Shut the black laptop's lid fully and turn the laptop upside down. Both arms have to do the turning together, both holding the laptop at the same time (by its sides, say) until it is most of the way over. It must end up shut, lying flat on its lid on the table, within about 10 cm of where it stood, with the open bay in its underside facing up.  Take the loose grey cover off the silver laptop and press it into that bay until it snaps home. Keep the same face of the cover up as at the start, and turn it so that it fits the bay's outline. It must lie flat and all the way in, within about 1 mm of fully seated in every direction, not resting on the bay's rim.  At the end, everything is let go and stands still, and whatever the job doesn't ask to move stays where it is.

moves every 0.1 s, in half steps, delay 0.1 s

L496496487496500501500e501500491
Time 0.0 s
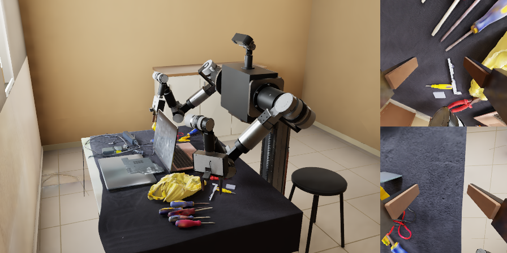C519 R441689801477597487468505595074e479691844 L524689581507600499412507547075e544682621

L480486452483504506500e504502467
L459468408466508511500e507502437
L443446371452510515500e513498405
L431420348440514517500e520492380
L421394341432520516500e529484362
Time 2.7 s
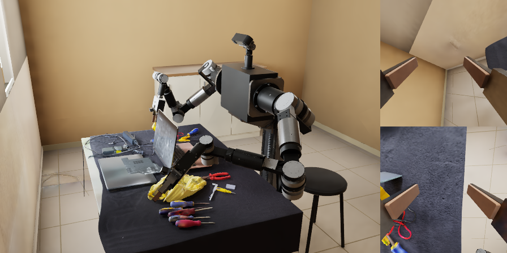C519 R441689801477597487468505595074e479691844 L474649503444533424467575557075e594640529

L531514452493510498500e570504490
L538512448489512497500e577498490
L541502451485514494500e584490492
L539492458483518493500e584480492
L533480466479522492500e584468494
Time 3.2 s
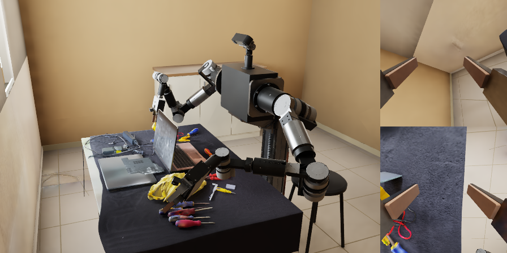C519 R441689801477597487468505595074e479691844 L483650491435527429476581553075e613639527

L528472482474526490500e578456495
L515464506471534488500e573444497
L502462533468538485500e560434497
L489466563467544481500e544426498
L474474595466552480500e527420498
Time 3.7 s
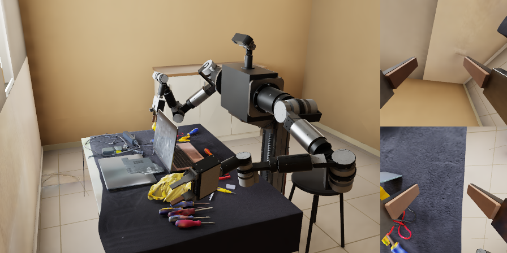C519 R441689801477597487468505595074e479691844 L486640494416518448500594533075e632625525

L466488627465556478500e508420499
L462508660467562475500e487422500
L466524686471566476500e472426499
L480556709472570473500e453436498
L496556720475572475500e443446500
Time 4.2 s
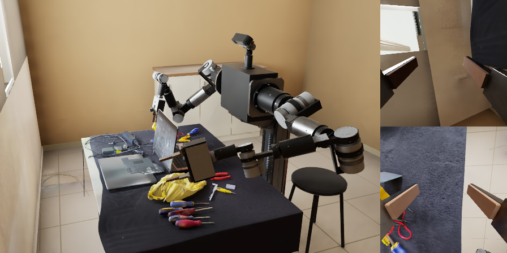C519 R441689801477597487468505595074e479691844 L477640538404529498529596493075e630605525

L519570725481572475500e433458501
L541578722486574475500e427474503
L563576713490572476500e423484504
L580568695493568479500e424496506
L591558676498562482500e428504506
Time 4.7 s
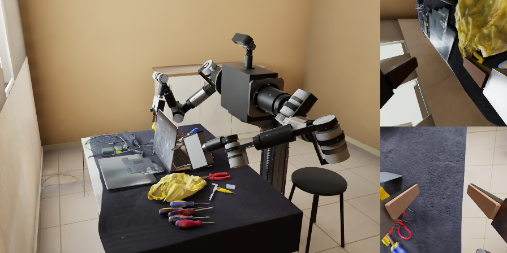C519 R441689801477597487468505595074e479691844 L487658599433552553530584456075e612596526

L596548652499558485500e433510507
L594538627502552487500e441516507
L586528602503542489500e450518508
L571518576502534493500e462516506
L552512550503524495500e472514505
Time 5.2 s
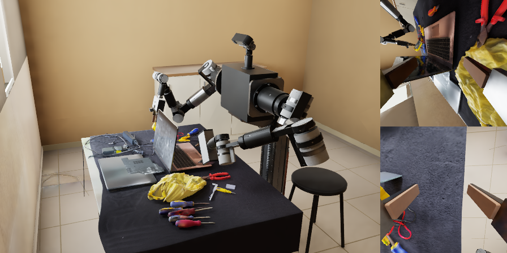C519 R441689801477597487468505595074e479691844 L512669635473557577516582445075e596599527

L528506527501512497500e486508502
L509502510e494504502
hold
hold
hold
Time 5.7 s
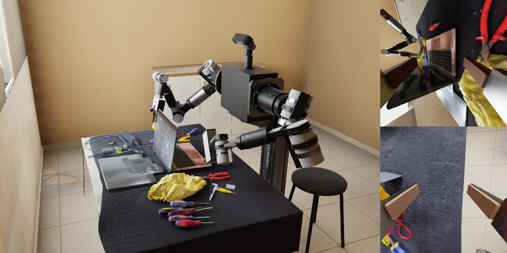C519 R441689801477597487468505595074e479691844 L517670640481557580513582444075e593600528

hold
R498500501e501500504
R489500504499498504500e504500511
R477498507497496509500e508500525
R470496512495494512500e510500539
R461494517495492516500e514498548
R454490521494492519500e519498559
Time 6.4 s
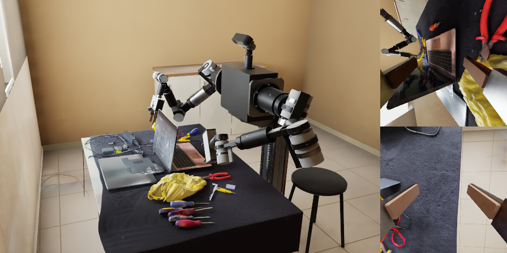C519 R435689803470594483464505593074e480690851 L517670640481557580513582444075e593600528

R451484524492490521500e522494567
R448478527494488525500e527490575
R447470530495488529500e529486581
R447458530493488532500e532480584
R451448531494486533500e535474588
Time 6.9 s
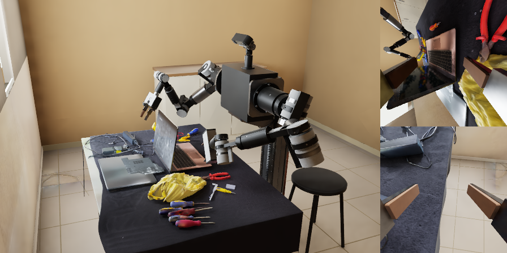C519 R420681809449582472453502588075e487687870 L517670640481557580513582444075e593600528

R456440531495486535500e537468587
R459430530495486535500e537462587
R467420528497484537500e536454585
R474410523497484537500e537450582
R481404519497486537500e536444577
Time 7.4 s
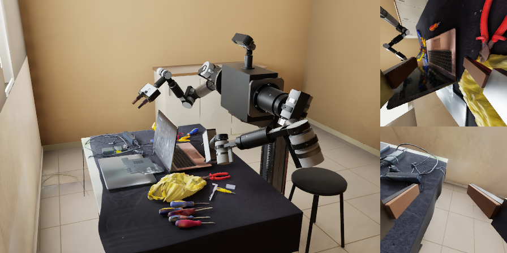C519 R408660815429557458442487580075e497678893 L517670640481557580513582444075e593600528

R489400516500486538500e536440572
R495398512499486536500e535436569
R502396506499486534500e532434561
R509400501499486534500e530436553
R513402500498488532500e528436548
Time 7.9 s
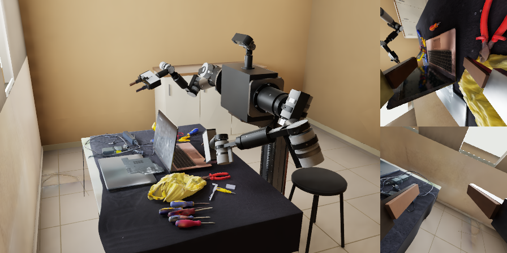C519 R406630818421527446439467572075e506661912 L517670640481557580513582444075e593600528

R516410497500490527500e521438539
R517418494500490525500e517440534
R517426494497492522500e518448528
R515440495499494517500e513456521
R513450494501494515500e509462516
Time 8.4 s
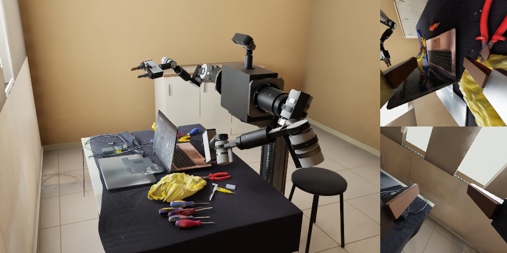C519 R411606816422506438443454568075e512646921 L517670640481557580513582444075e593600528

R511464494499496511500e508474510
R506482498e504486507
R502496499e503494503
hold
hold
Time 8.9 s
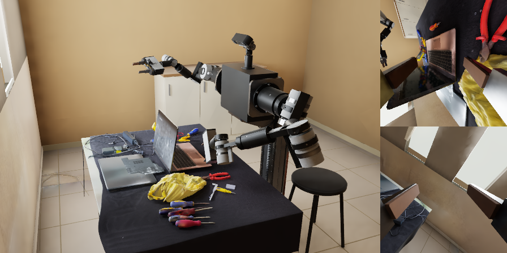C519 R413600815423500436444450566075e513640924 L517670640481557580513582444075e593600528

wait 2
R496498506501502502500e503498501
R485492520504506505500e509484508
R472484536508512510500e515462514
R461476548511516515500e519444519
R454468553517516520500e517426520
R450458548525516524500e512406517
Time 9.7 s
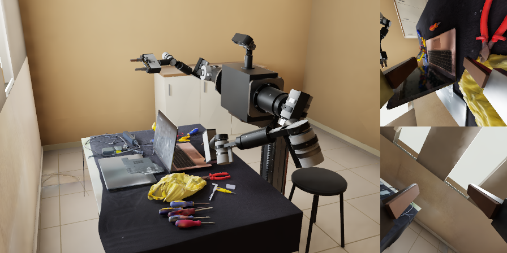C519 R406595824417496444457440568075e516630926 L517670640481557580513582444075e593600528

R452452533530514528500e504390511
R455448504533506531500e490384501
R458442469538498534500e473372488
R463460430544488532500e453370473
R472480387546476531500e435376456
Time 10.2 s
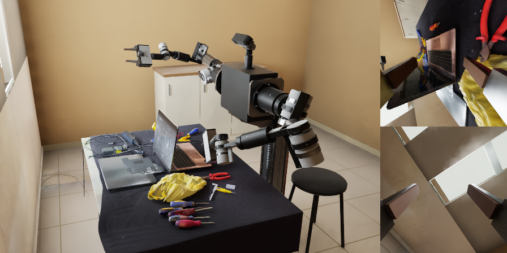C519 R393579824417487445483413546075e512600926 L517670640481557580513582444075e593600528

R483508350547468529500e414388437
R499546322546458525500e397406422
R518580303544448519500e384432408
R535616299544444513500e377456395
R560642304540442508500e375482387
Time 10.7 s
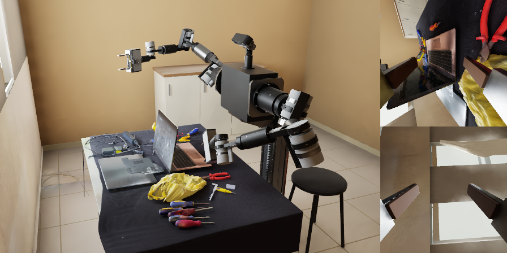C519 R394589778449500414500400501074e487575906 L517670640481557580513582444075e593600528

R580658318536440501500e380508383
R593666339531442498500e388530381
R603664365526444496500e402548387
R608654391523450493500e418560396
R604638413518456492500e434564408
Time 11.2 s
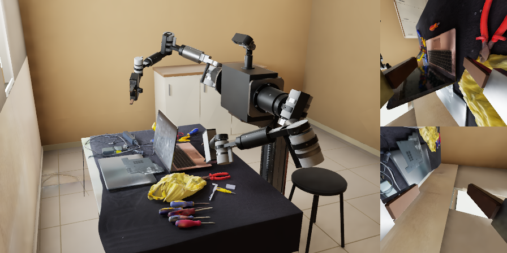C519 R419632735502528404509404472074e458580876 L517670640481557580513582444075e593600528

R594614434515462493500e449564420
R577590452511470494500e465556438
R557564469507480496500e477542455
R532536483503490497500e488524475
R513512494e495508491
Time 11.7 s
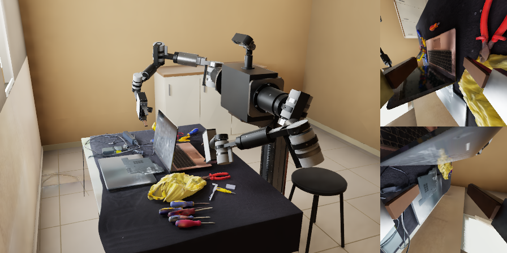C519 R440657721531537412513407465074e446593858 L517670640481557580513582444075e593600528

hold
hold
hold
hold
R511498494500498500460
R522498489500498500460
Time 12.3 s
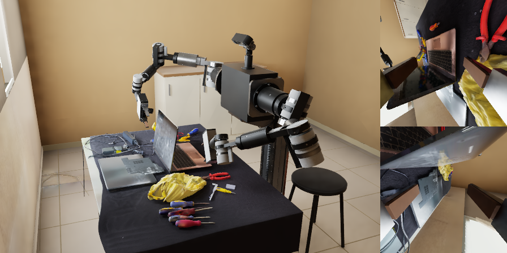C519 R441658720532537413513407465063e446594857 L517670640481557580513582444075e593600528

R523498486500498500460
R523498486502498499461
R523498486502500499478
R522496489
R522498497
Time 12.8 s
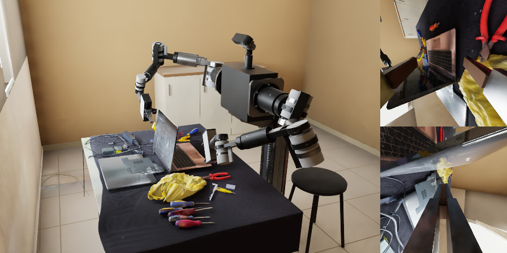C519 R447657716533538413513407465000e446592855 L517670640481557580513582444075e593600528

R527502504
R527502506503498501500
R527502504
R527500504
R527502506503500501500
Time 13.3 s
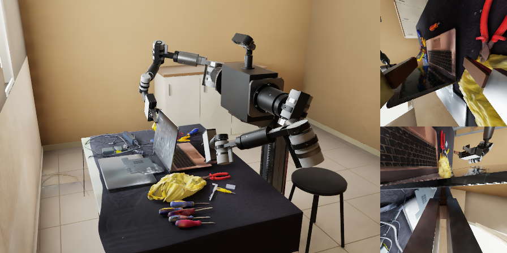C519 R454657717533539414514408464000e446590855 L517670640481557580513582444075e593600528

R520502504
R521504506504500501500
R522506510
R525506511504500501500
R524508509507500502500
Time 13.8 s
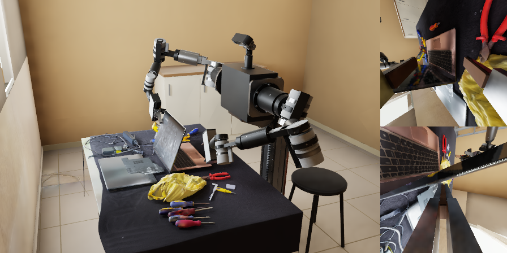C519 R460659718532542415515409461000e447586856 L517670640481557580513582444075e593600528

R526508508505500503500
R526508510504500501500
R525508511506498500500
R515506506
R515508506503500501500
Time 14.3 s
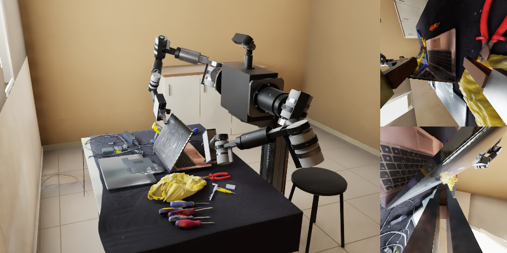C519 R466661721532546417517411457000e449581855 L517670640481557580513582444075e593600528

R520514508505500503500
R522516510
R522514510505500503500
R524514509507500502500e506476485
R523514507
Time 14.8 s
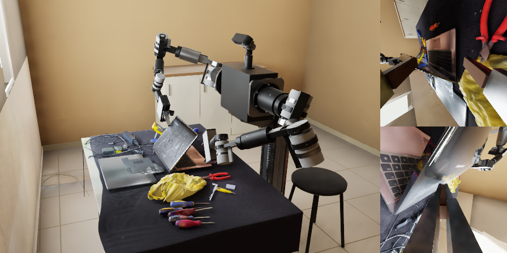C519 R472664723531551419518414453000e449577853 L517670640481557580513582444075e593600528

R521516508504500501500
R515510506e504482486
R513510506504500501500
R515518508505500503500
R517520507505500503500
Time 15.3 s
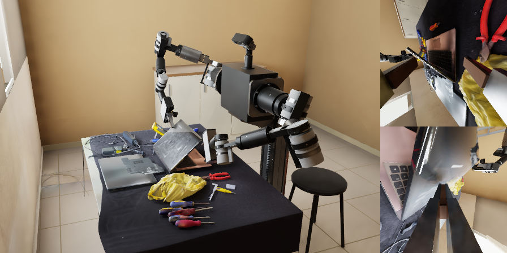C519 R476668725530554422519416449000e450573849 L517670640481557580513582444075e593600528

R517520507505500503500
R517520507505500503500
R519520506504500501500
R519520506504500501500
R513514506
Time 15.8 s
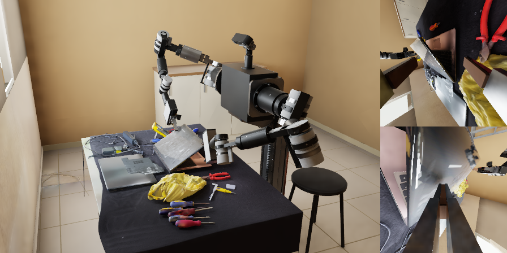C519 R481674727529558424521419446000e450571844 L517670640481557580513582444075e593600528

R510516505504500501500
R510522505505500503500
R512524505505500503500
R512524505506500500500
R513524506504500501500
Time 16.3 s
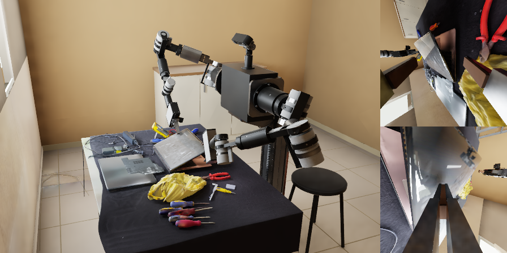C519 R484679728528562427522421442000e450570839 L517670640481557580513582444075e593600528

R513526506505500503500
R512522505
R509522503504498501500
R508526504507500502500
R508526504
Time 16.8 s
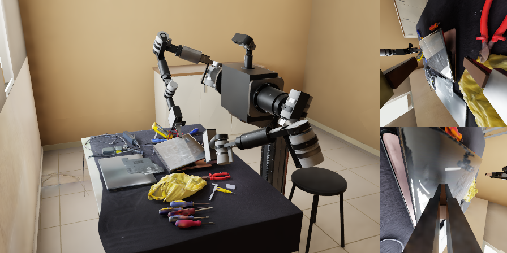C519 R487686729527566430524424439000e449571833 L517670640481557580513582444075e593600528

R509526503504500501500
R508526504505498503500
R505526503505498503500
R505526503504500501500
R504516501
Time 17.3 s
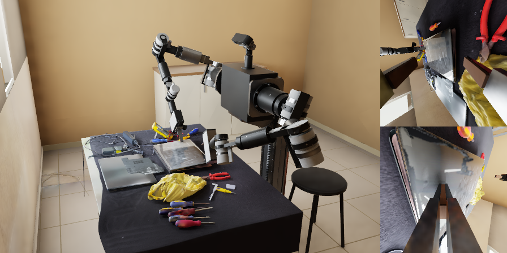C519 R488693730526569433525428436000e449572827 L517670640481557580513582444075e593600528

R503510501503500501500
R500512500
R497500509
R494486519
R492482520
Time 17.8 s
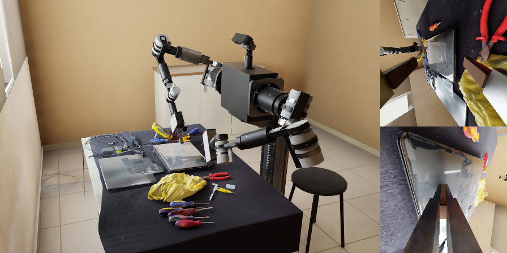C519 R489695731526570434525429435000e449572825 L517670640481557580513582444075e593600528

R494488513
R492494507
R490494508
R490494508497500499500
R492494507
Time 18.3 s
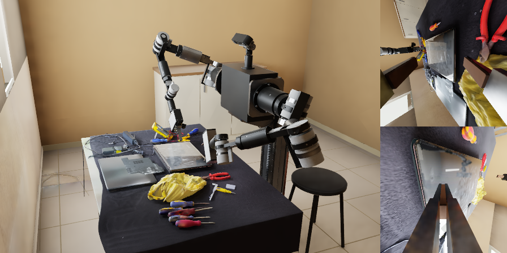C519 R487692735526570433525429435000e450570830 L517670640481557580513582444075e593600528

R492496507
R493496504
R493496504
R493496504497500499500
R495496504
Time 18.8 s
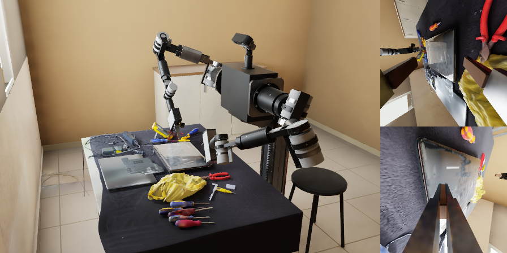C519 R485691736526569433525428436000e449570835 L517670640481557580513582444075e593600528

R495498504
R495498504
R496496501
R498498501
R498500501498500501540
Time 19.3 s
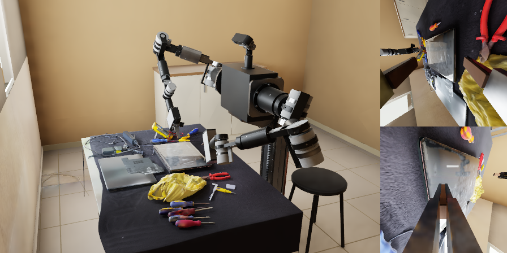C519 R484690737527568432525427436000e449571837 L517670640481557580513582444075e593600528

R498502501498500501540
R500504500500500500540e501496491
R501504497500500500534e500496487
R499504498500500500520
R499504498
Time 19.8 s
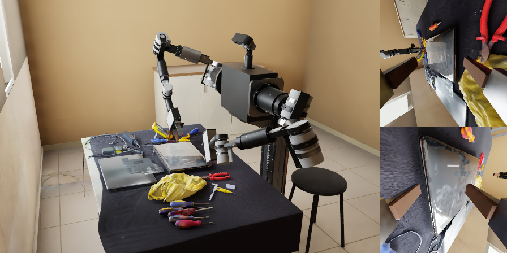C519 R484691737527568432525427437071e449572837 L517670640481557580513582444075e593600528

R501504497
R501504497
R501504497
hold
hold
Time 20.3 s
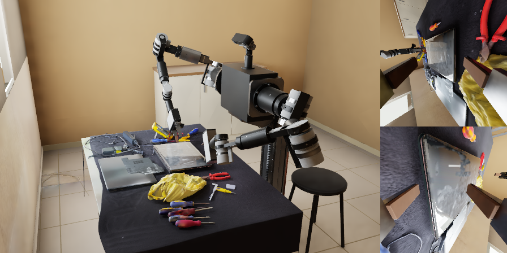C519 R484692736527568432525427437073e449573836 L517670640481557580513582444075e592600528

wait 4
L495514512499500498500e480500504
L486546540495500497500e435500519
L482580573491502497500e390504536
L491594594488504495500e369514551
L500584590491504497500e385520554
